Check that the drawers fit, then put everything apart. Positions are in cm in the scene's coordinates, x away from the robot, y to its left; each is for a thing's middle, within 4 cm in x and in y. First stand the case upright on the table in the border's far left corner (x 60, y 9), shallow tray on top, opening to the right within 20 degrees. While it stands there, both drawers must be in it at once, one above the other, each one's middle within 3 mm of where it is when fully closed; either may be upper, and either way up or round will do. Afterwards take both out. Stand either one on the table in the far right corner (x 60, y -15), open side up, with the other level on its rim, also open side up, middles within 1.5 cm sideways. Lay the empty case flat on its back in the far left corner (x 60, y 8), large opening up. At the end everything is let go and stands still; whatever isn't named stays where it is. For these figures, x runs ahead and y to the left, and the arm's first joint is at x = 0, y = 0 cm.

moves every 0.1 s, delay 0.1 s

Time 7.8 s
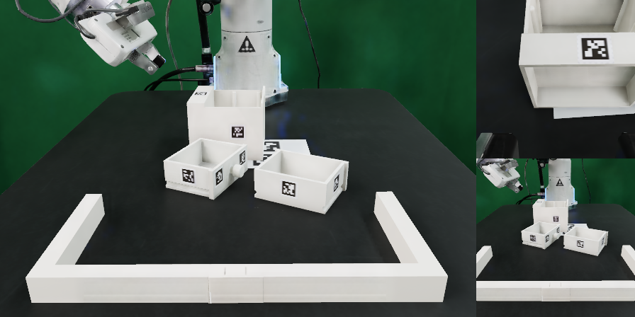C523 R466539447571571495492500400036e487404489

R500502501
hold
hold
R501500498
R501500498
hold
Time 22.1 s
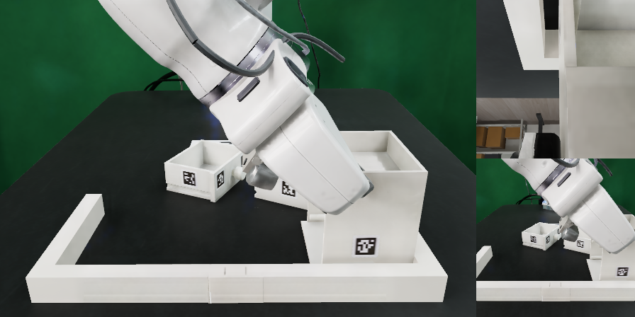C523 R530545345570571500500500600004e497435439

R501501502500501500529
R501501502500501500529
R500500501500501500519
R498498500
R497498500
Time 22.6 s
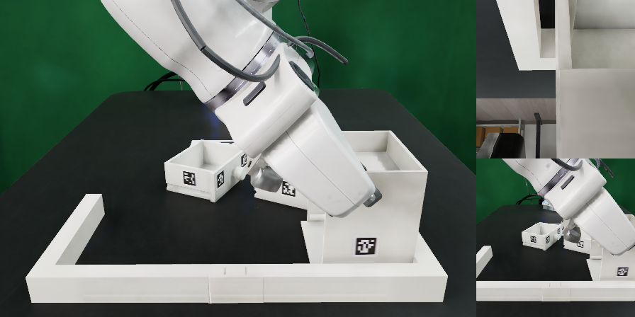C523 R531546346571571500500499600031e497435439

R497498500
R497498500
R498498500
R499498500
R499498501
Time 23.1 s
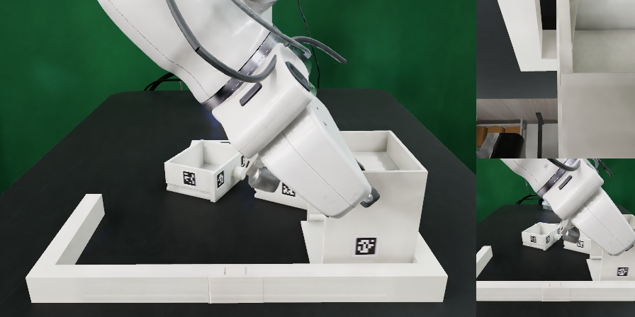C523 R530546346571571500501499600031e497435439

R499498501
R499498501
R499498501
R500498501
R500498501
R500498501
hold
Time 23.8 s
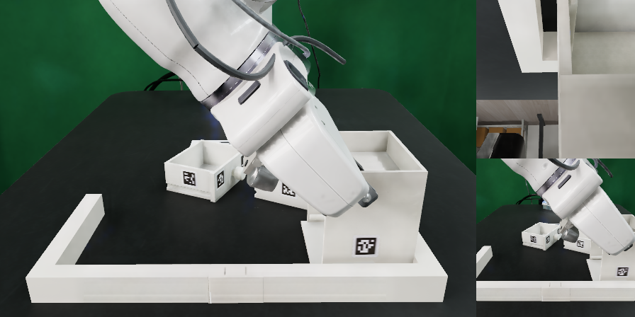C523 R530546346570571499501500600031e497435439

hold
hold
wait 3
R498498500
R495495500
R490490500
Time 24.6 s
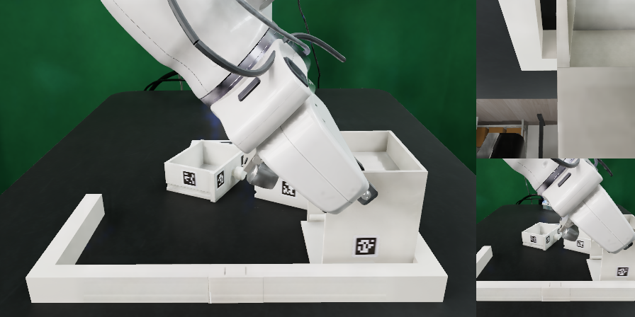C523 R529545346570571499502500600031e497434440

R485484501500501500500
R481480502500503501509
R479477504501506503509
R481478505502510505500
R484479505503515507500
